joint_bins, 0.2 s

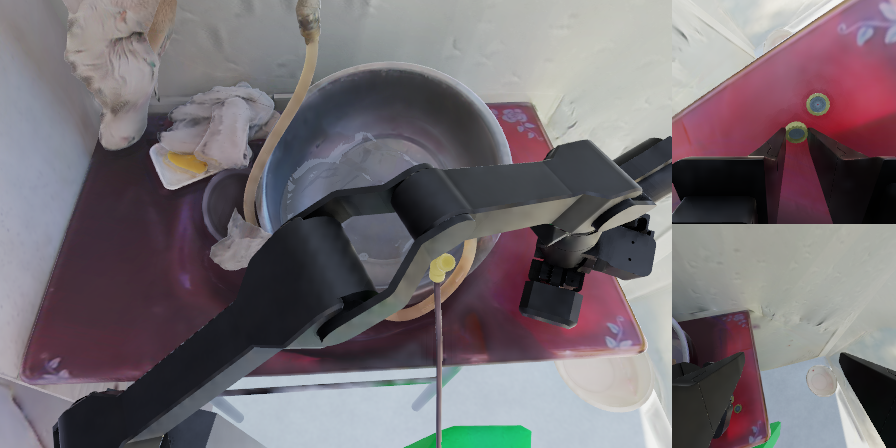R joints 0 68 74 -44 1 0, 348 -314 301, 78 -1 -62, -1 -100 1, 86. L joints -54 144 123 -46 0 48, 340 -156 24, 23 -32 -92, -94 16 -29, 17. Camera 19 89 533, 53 11 -84, 20 -98 0

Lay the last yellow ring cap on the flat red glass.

128 128 128 128 128 128 255 128 127 124 132 128 128 36
